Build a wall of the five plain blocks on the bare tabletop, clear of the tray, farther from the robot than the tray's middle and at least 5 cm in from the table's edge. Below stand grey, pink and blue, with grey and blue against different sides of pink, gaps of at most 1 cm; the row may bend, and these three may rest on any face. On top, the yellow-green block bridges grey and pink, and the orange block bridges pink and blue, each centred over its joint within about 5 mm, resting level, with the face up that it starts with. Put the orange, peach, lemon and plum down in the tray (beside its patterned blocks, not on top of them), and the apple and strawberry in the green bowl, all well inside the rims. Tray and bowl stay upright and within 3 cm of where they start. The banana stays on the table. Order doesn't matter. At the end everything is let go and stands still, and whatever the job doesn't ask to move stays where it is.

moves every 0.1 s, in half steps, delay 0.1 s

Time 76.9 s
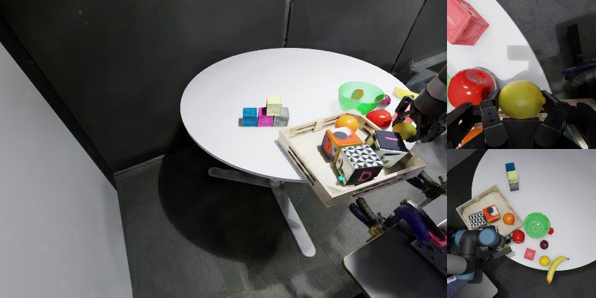C546 R631620373497598517515517403056

R511418495
R507450496
R504474501
R504486501
R503494503
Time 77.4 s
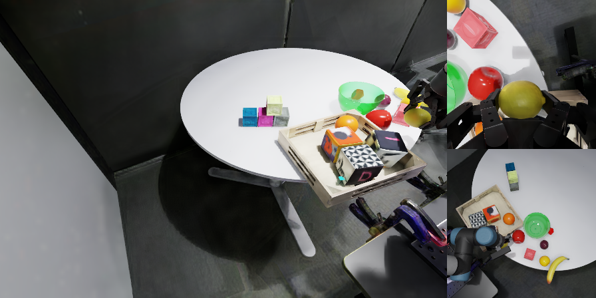C546 R631613372497598517515517403056

R503496503
R503498503
R503498503
hold
hold
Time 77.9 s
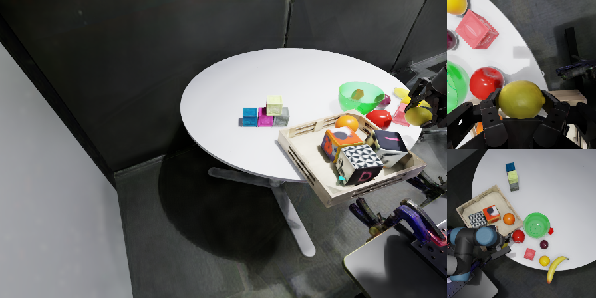C546 R632612373497598517515518403056

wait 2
R490502501
R466500506
R428500516497500499490
R383498522
R336498524
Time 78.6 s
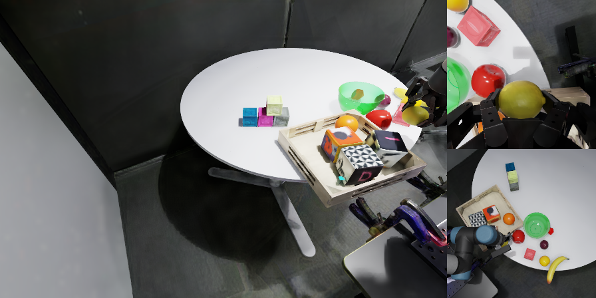C546 R627612374497598517515518403056

R293496516
R258496504
R236498486
R291500481
R288500465
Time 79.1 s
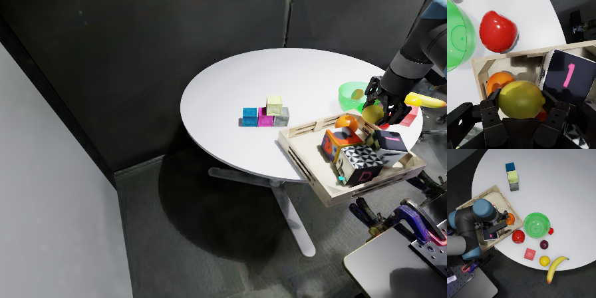C546 R592611376497599517515517403056

R294502449
R294502438
R312502435
R353504443
R401504457
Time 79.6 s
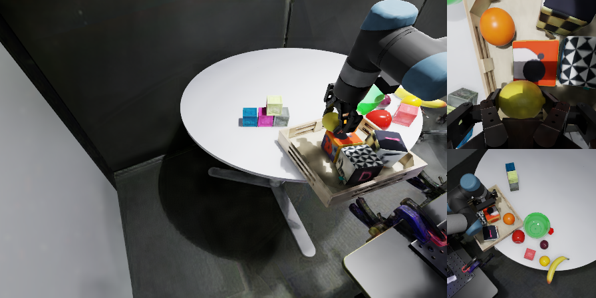C546 R565610369497599517514517403056

R443504472
R469504482
R486504490
R494504494
R496506495
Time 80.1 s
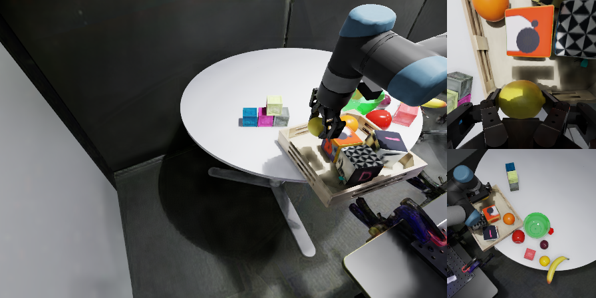C546 R558610366497599517515517403056

R499504496
R499504498
hold
hold
hold
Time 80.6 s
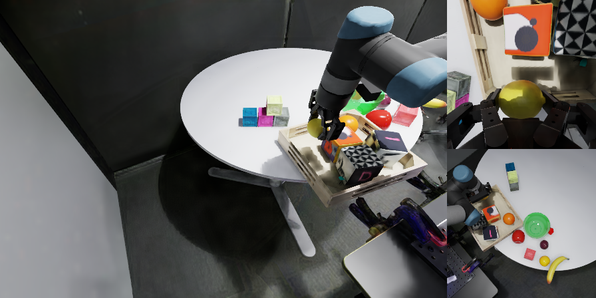C546 R558612366498599516515516402056

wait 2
R495528506
R491594511
R486658510
R487674506
R492642500
R496596495
R500554494
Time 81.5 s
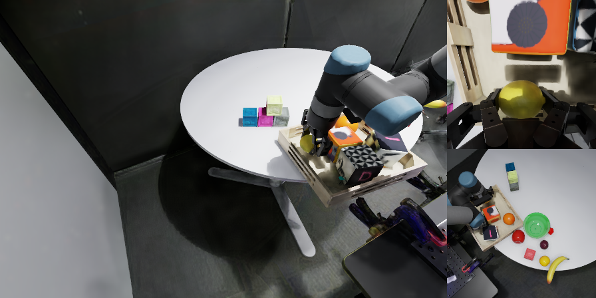C546 R556631367498599517515517403056

R500526494
R501512496
R501506496
R501504496
hold
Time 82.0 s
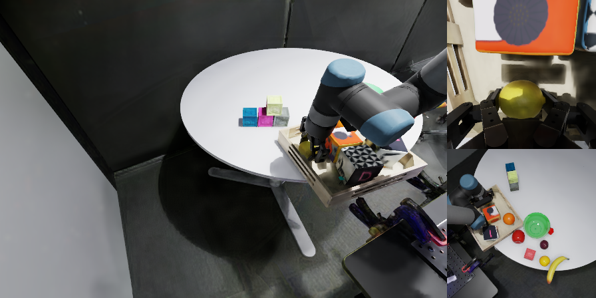C546 R556635367498599517515517403056

hold
hold
R501494502503500501523
R501492502503500501523
R501492502503500501523
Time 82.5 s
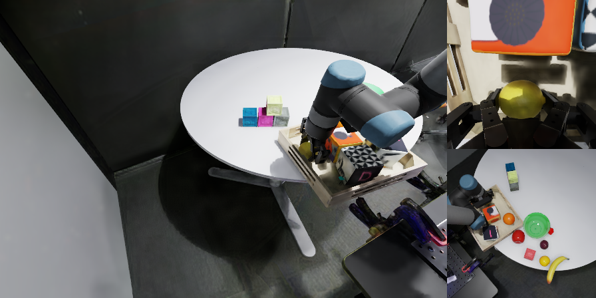C546 R556635366498599517515517403056

R499492503503500501523
R499492504500500500523
R499492504500500500511
R499494504
R499494504
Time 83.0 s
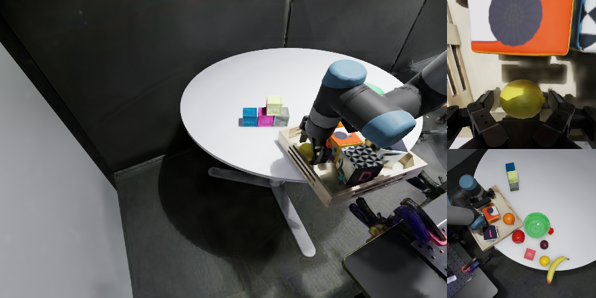C546 R556634366498599517515517403079

R499496504
hold
hold
hold
R499476503
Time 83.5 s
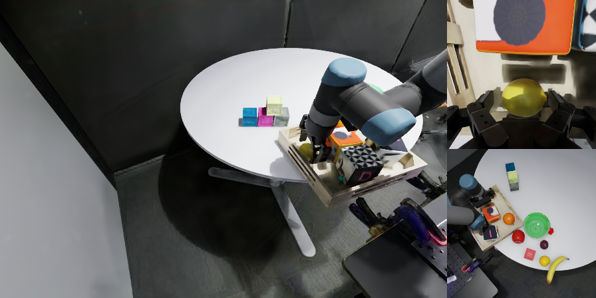C546 R556634367498599517515517403079

R499420504
R500362500
R501348497
R503376495
R503418495
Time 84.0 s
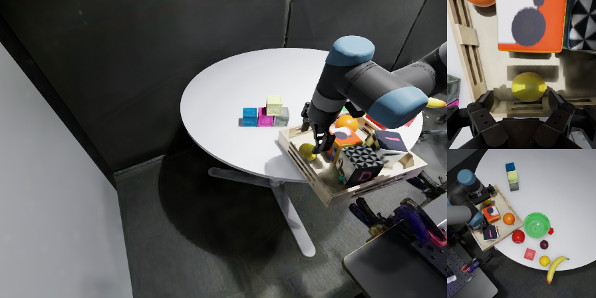C546 R556617367498599517515517403079

R501454496
R501478497
R499490498
hold
hold
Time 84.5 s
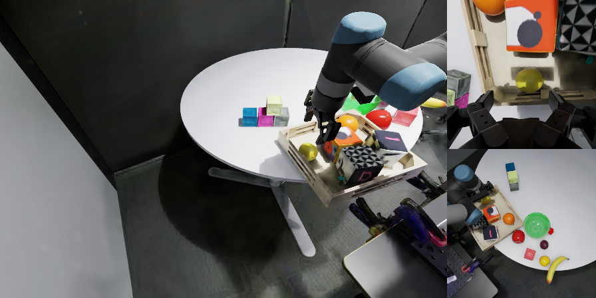C546 R556613367498599517515517403079

hold
R509502514
R536504549499500498500
R579506601496500495500
R639512658491500492500
R706516704487500492500
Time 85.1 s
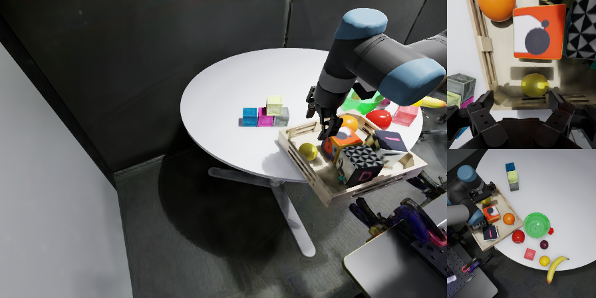C546 R562613374499599517515517403079

R679516671487500493500
R733518685486500494500
R681516632489500497500
R742518645487500498500
R689516605489500499500
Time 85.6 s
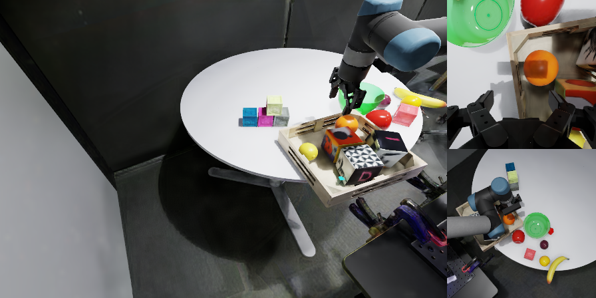C546 R592614401502599511515510402079

R756520615487500500500
R699518583489500499500
R759520585488500502500
R701518559492500500500
R747520553490500503500
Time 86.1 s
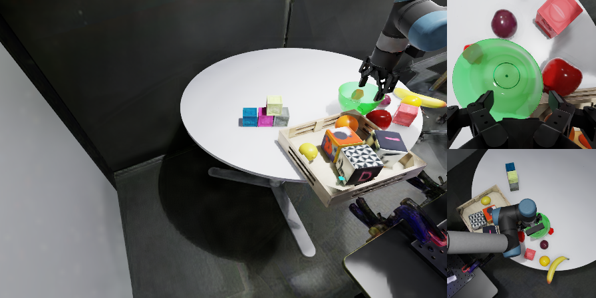C546 R629615417503600505515504401079

R768522540491500505500
R718520527491500505500
R710520515491500505500
R662518504493500504500
R615516500
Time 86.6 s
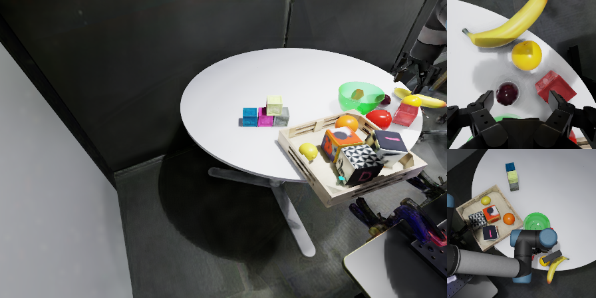C546 R659617422501600501515501401079

R573514498
R539512496
R518510498
R508510498
R504508499
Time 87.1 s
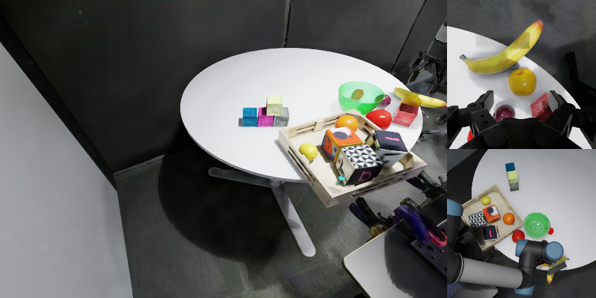C546 R668618421500600500515500401079

R499506498
R497504499
hold
hold
hold
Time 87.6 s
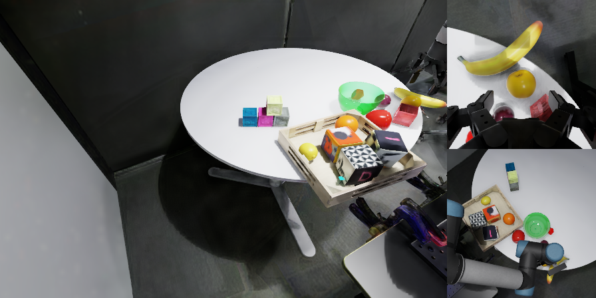C546 R669619421500600500515500401079

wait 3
R499536503
R499604503
R497638499
R499624498
R499588496
R499552496
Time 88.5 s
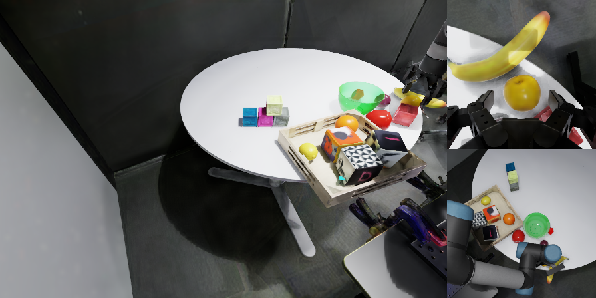C546 R668634421500600500515500401079

R499526498
R499514498
R499508498
R499504498
hold
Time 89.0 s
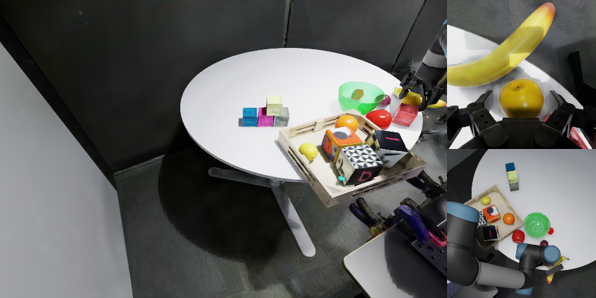C546 R668636421500600500515500401079

hold
hold
hold
R500496500500500500460
R500496500500500500460
R501496502500500500460
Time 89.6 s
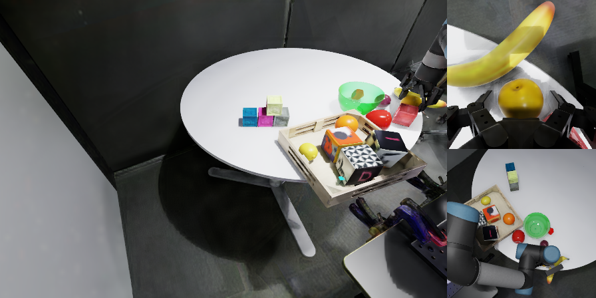C546 R668636421500600500515500401076

R501496502
R501496502500500500460
R501496502502500499460
R501496502502500499460
R501496502502500499460
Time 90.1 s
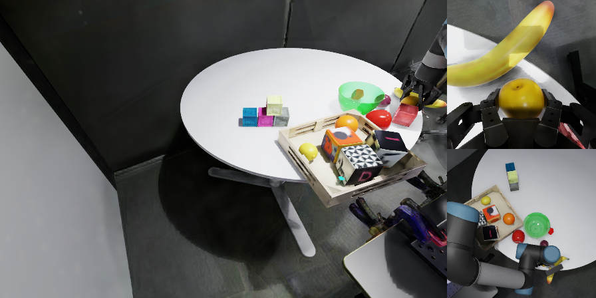C546 R668636421500600500515500401056

R501496502502500499460
hold
hold
R501470502
R503406503
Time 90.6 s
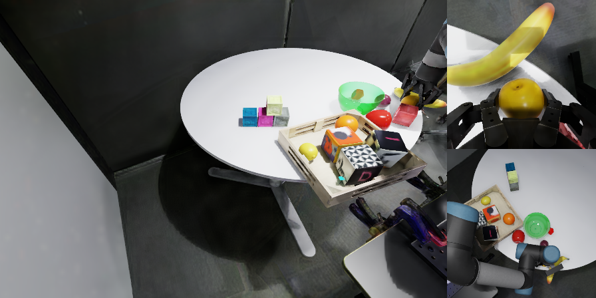C546 R668636421500600500515500401056

R501344502
R500326500
R499358498
R499404498
R499446498
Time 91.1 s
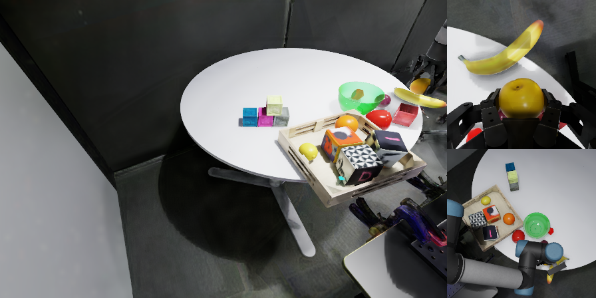C546 R668615421500600500515500401056

R500474500
R502488499
R503496501
R503500501
hold
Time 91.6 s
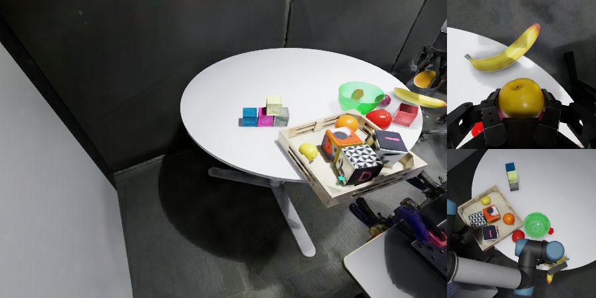C546 R668612421500600500515500401056

R500504500
R500504500
R500504500
R500504500
R500504500
R499506498
R499504498
R499504498
R487502498498494501490
R452502500498480501490
R399500500498458501490
R333498495498432501490
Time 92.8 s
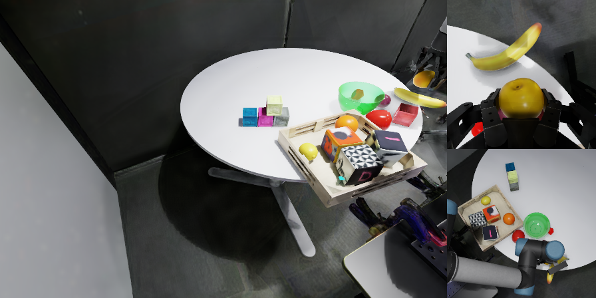C546 R665612421500600500520500402056

R271496485500406500490
R220492468500384500490
R270490469502404499490
R245490447502390499490
R227490423502380499490
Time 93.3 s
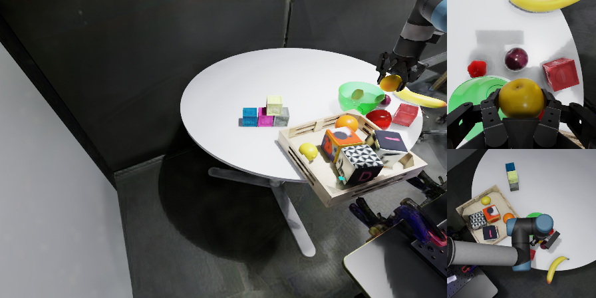C546 R632613418500600499563500423056

R280490432502402499490
R260490409502388499490
R253490386502382499490
R305490404502404499490
R299490384500398500490
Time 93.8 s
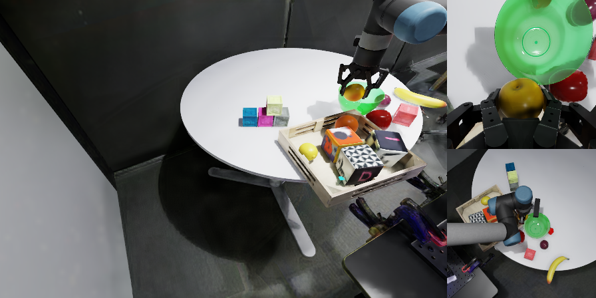C546 R592612404500600500597500475056

R308490373500396500490
R316492365500396500490
R336492371502406499490
R375492394502426499490
R419492429502452499490
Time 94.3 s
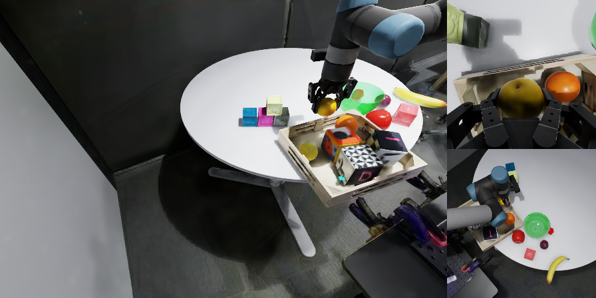C546 R567612386500600499597500523056

R453492458502472499490
R476492478502484499490
R488492489502492499490
R494492494
R497494497
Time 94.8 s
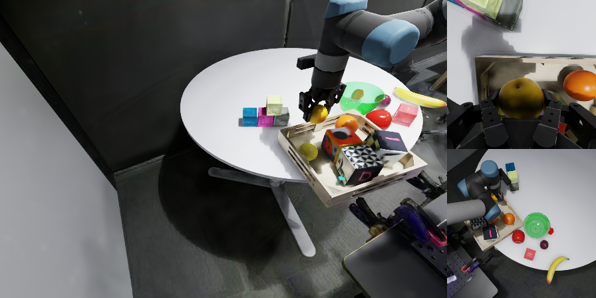C546 R563612382500600500595500532056

R500496500
hold
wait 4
R499532504
R500598506
R501660502
